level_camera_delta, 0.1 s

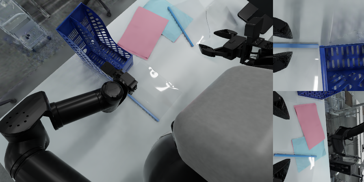R 316 628 391, -51 56 65, 78 -1 63, 92. L -57 813 179, -6 100 6, 66 -1 75, 31. Camera 860, 0 98 22, 100 0 0

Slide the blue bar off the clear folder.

L495504503500500500499
